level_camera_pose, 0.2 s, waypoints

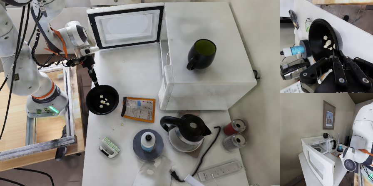R -241 872 497, 32 62 -72, -26 78 56, 9. Camera 960, 0 89 46, 100 0 0
R440718374532562428474578556009

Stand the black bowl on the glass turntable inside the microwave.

R448709375541560431469580552000
